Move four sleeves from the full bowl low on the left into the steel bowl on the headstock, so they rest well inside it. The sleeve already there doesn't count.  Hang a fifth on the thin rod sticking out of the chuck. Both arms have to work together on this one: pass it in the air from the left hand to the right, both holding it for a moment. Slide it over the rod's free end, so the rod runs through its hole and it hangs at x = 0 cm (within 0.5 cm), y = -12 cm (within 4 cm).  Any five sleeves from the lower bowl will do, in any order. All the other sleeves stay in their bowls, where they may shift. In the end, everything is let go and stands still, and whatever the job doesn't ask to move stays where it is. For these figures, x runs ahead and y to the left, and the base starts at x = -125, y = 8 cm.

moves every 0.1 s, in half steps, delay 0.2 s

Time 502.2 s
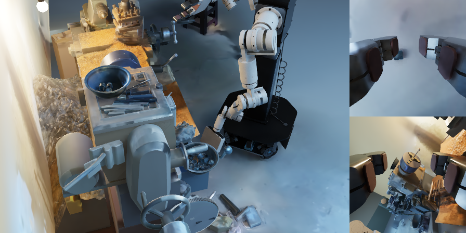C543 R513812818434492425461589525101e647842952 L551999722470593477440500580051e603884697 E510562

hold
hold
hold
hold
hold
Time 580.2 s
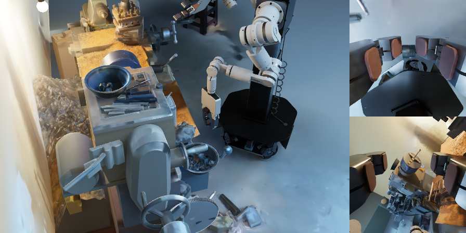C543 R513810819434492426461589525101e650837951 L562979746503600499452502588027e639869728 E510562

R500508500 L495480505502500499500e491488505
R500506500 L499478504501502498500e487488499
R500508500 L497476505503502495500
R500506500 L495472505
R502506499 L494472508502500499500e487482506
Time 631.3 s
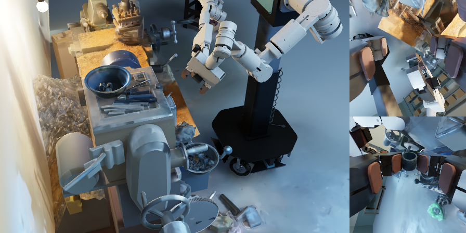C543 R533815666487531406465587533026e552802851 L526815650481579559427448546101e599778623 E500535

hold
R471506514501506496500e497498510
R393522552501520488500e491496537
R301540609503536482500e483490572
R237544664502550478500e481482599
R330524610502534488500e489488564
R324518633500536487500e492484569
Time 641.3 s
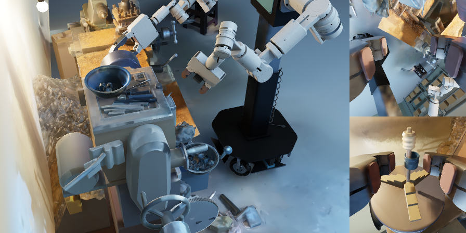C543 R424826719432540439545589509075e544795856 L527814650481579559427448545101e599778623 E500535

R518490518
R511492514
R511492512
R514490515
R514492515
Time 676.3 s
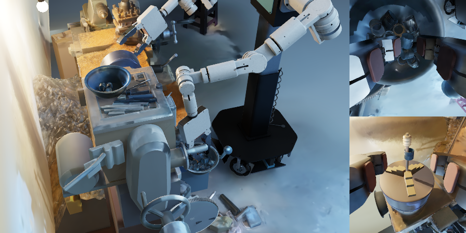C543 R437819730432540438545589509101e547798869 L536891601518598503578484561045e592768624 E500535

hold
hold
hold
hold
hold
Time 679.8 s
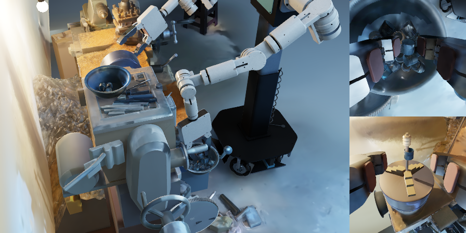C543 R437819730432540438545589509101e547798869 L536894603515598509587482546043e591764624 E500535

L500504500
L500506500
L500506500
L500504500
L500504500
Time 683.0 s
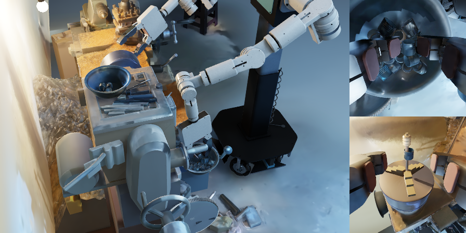C543 R437820730432540438545589509101e547798869 L535896603515599508587483547028e590763625 E500535

hold
hold
hold
hold
L500492500
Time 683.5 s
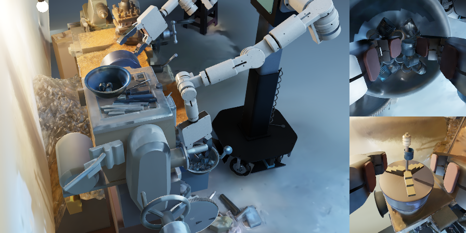C543 R437820730432540438545589509101e547798869 L536896603515599508587483547027e590763625 E500535

L502484501
L501478498
L501474498e542564464
L500480500e544570463
Re506498500 L494488500
Re508490500 L502478499
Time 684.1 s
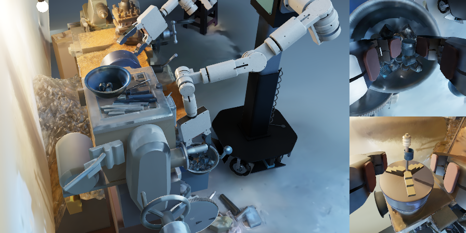C543 R437820730432540438545589509101e547799869 L535890604516598509587482546027e592766622 E500535

R502494501 L500476500e514512494
R501496498 L498480499e515520492
Re506498500 L500482500
Re508492500 L500482500
R502496501 L500488500e509506497
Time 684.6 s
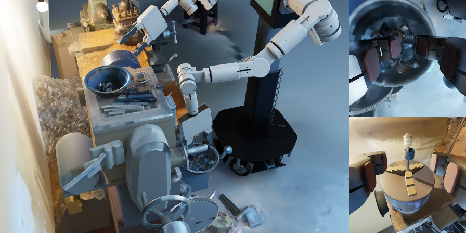C543 R437820730432540439544589509101e547800869 L536885604516598509587482546027e595771619 E500535

Le509514498
Re506498502
Re508492502
Re508490500
Re508492500
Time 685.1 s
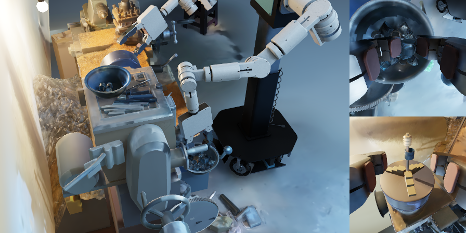C543 R437819730432540438545589509101e547800869 L536884604516598509587482546027e595771619 E500535

L502496501e509508498
Le509518497
R498504499e506498502 L498510499
Re508492502
Re508492500
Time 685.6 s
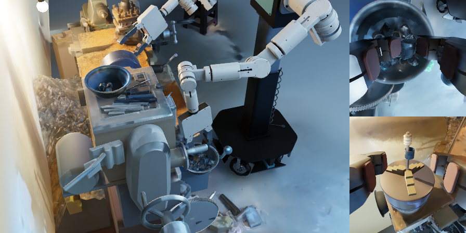C543 R437819730432540438545589509101e547800869 L535884604516598509587482546027e596771619 E500535

Re508492500
Re508492500
L496492501499500502500e508510494
L480468503496496505500e506506495
L463438506494492507500e498494499
L448408507491490510500e489480501
L438380511488486513500e490476499
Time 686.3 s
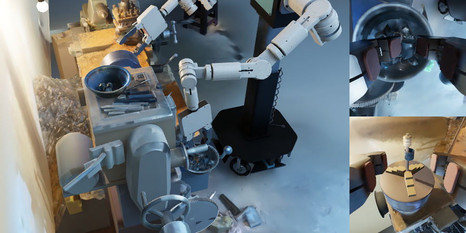C543 R437819730432540438545589509101e547800869 L533879604514599507586484548027e596771618 E500535

L436354512485484516500e487470500
L440336511484480520500e485466502
L449324512485476523500e485462502
L459312511484474526500e485458502
L474308509483474530500e487458502
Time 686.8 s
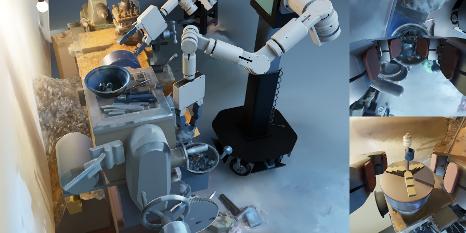C543 R437819730432540438545589509101e547800869 L519843606500600495577503564027e593764618 E500535

L489312507482472532500e487458502
L502320507486470533500e489456503
L515332505490470535500e489458503
L524352503492472533500e491462503
L529368500493474531500e493464504
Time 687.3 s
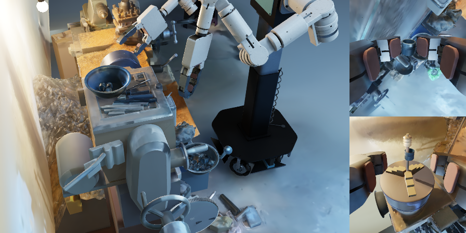C543 R437819730432540438545589508101e547800869 L516794608477595478551532580027e590754618 E500535

L530392498495478530500e495470503
L527416500497482524500e498478501
L523442500499488518500e498484501
L515466500499494512500e500492500
L504488499e500496500
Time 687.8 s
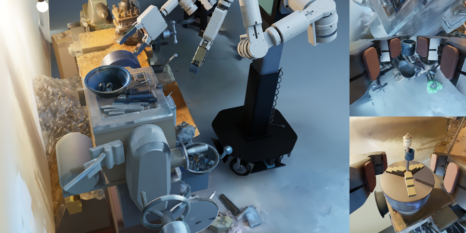C543 R437819730432540438545589509101e546800869 L524765607459585466522545587027e589746619 E500535

hold
hold
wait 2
L495502503502498501500e499500502
L477502508505498504500e499500504
L452504515508498507500e496502507
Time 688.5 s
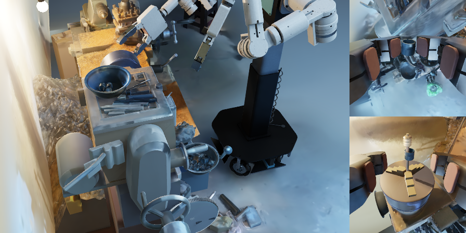C543 R437819730432540438545589509101e546800869 L525762607457583465518546587027e588745619 E500535

L429508521512496508500e495502511
L407510525516492511500e494502513
L393510524517490513500e494504515
L381514521518490516500e493506517
L369514519520490518500e492506519
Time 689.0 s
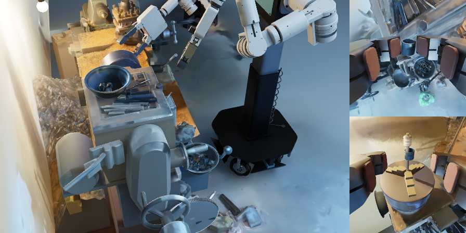C543 R437819730432540438545589509101e546800869 L506762612451583472511538592027e587745621 E500535

L365520512520488516500e492504521
L359522504520486518500e491504522
L361526496517486520500e491506524
L367532492515486519500e491508524
L377538486514486517500e491504522
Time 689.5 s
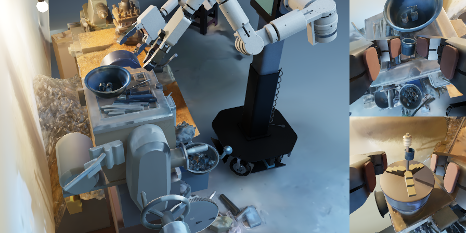C543 R437819730432540438545589509101e546800869 L465766615438576480493519598027e585746627 E500535

L382538484512488516500e491504522
L393540481510490515500e493504523
L410542481508492515500e494508519
L422542483508492515500e495508517
L435542487507494511500e495506517
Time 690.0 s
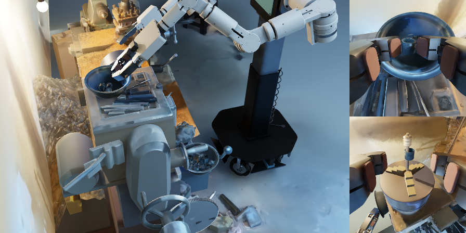C543 R437819730432540438545589509101e546799869 L434775611427566481480506598027e583747633 E500535

L448538491504496507500e495500517
L461532490502496507500e497504512
L475526494503498505500e498506508
L486516498e498502506
L494506498e499500502
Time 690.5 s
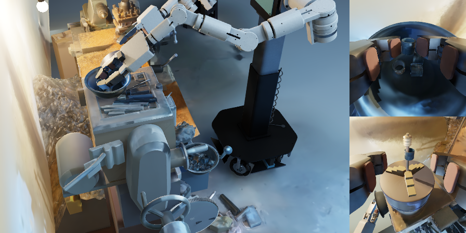C543 R437819730432540438545589509101e546799869 L421783608423560481476500597027e582748636 E500535

hold
hold
hold
hold
L502492501500500500540
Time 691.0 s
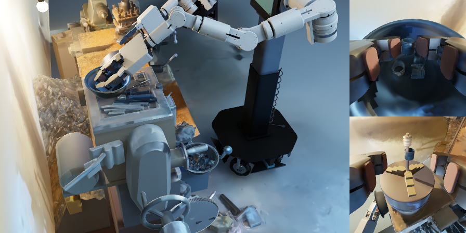C543 R437819730432540438545589509101e546799869 L420784608423561481476500597027e582748637 E500535

L504484501500500500540
L506478502499500502524
L510474503499500502512
L510474503
L510474503
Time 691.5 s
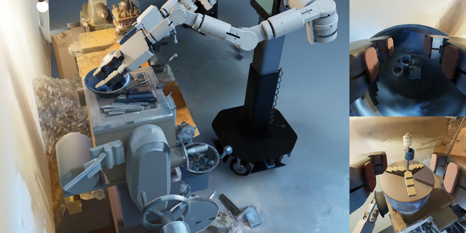C543 R437819730432540438545589509101e546799869 L421780609422560481476500597076e582747637 E500535

L506484502
L506484502
L510478501
L510472501
L506480502
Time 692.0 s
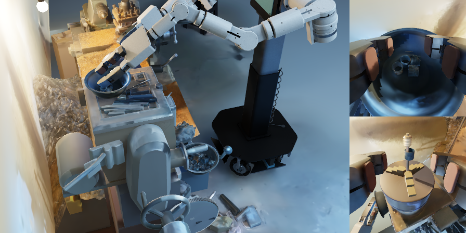C543 R437819730432540438545589509101e546799869 L423775610423560481476500597076e582747636 E500535

L506486502
L506488502
L504494501
hold
Le502494492
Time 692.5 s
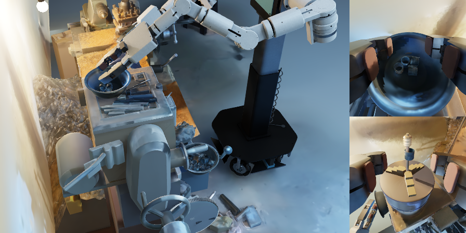C543 R437819730432540438545589509101e546799869 L425770610422560481476500597076e582746636 E500535

Le502492494
hold
hold
hold
hold
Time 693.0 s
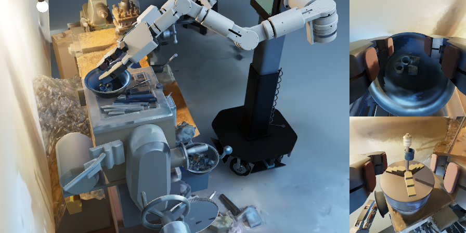C543 R437819730432540438545589509101e546799869 L425771610423560481476500597077e582746635 E500535

hold
hold
hold
hold
hold
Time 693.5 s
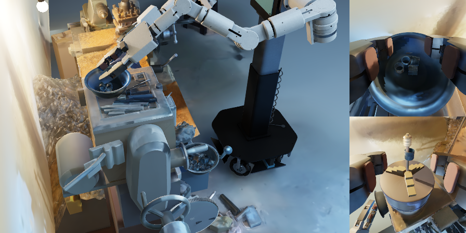C543 R437819730432540438545589509101e546799869 L425771610423560481476500597076e582746635 E500535

hold
hold
hold
hold
hold
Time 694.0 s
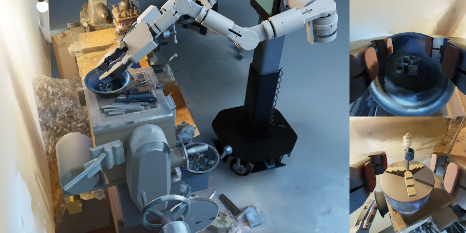C543 R437819730432540438545589509101e546799869 L425771610423560481476500597078e582746635 E500535

hold
hold
hold
hold
hold
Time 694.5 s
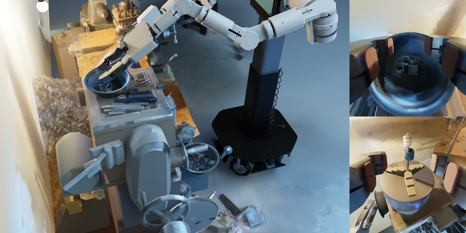C543 R437819730432540438545589509101e546799869 L425771610423560481476500597079e582746635 E500535

hold
hold
hold
hold
hold
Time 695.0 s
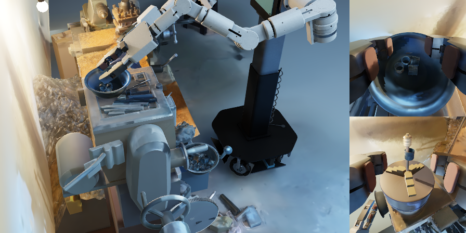C543 R437819730432540438545589509101e546799869 L425771610423560481476500597077e582746635 E500535

hold
hold
hold
hold
hold
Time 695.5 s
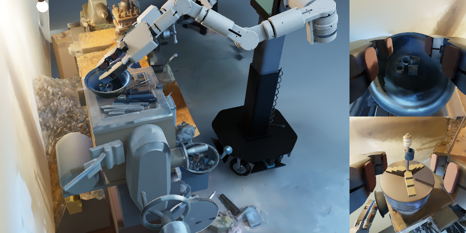C543 R437819730432540438545589509101e546799869 L425771610423560481476500597078e582746635 E500535

hold
hold
hold
hold
hold
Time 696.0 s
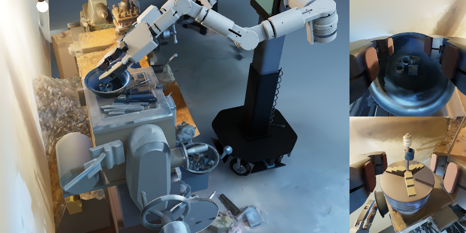C543 R437819730432540438545589509101e546799869 L425771610423560481476500597078e582746635 E500535

hold
hold
hold
hold
hold
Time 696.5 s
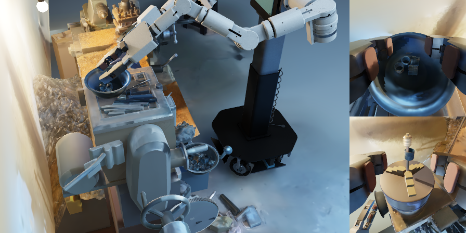C543 R437819730432540438545589509101e546799869 L425771610423560481476500597077e582746635 E500535

hold
hold
hold
hold
hold
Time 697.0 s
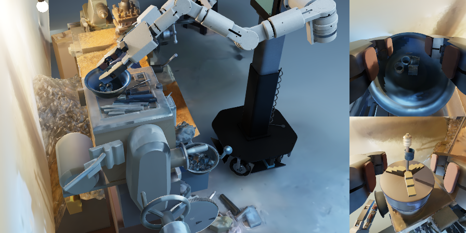C543 R437819730432540438545589509101e546799869 L425771610423560481476500597078e582746635 E500535

hold
hold
hold
hold
hold
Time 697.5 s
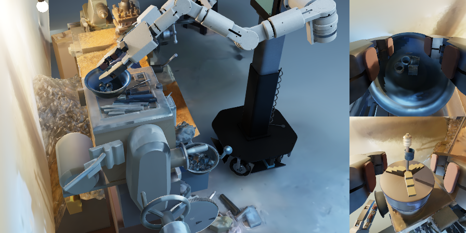C543 R437819730432540438545589509101e546799869 L425771610423560481476500597079e582746635 E500535

hold
hold
hold
hold
hold
